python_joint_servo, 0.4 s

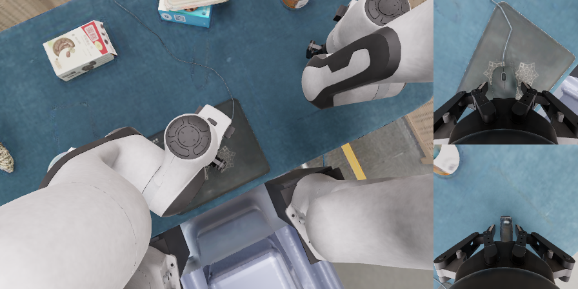R joints -12 6 -15 -166 -14 177 -12, 328 -404 27, 7 -8 -99, -71 -70 1, 49. L joints -14 3 -32 -165 10 168 -45, 230 -7 33, 1 0 -100, -82 -57 -1, 79. Camera 156 -29 799, 10 -3 -99, -37 -93 -1
right.servo_j([-0.207, 0.109, -0.259, -2.891, -0.236, 3.093, -0.217])
right.gripper.move(0.049)
left.servo_j([-0.243, 0.059, -0.554, -2.886, 0.181, 2.936, -0.790])
left.gripper.move(0.079)

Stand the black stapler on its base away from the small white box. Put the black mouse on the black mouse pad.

right.servo_j([-0.201, 0.105, -0.268, -2.898, -0.244, 3.096, -0.211])
right.gripper.move(0.060)
left.servo_j([-0.239, 0.067, -0.559, -2.883, 0.165, 2.933, -0.773])
left.gripper.move(0.080)
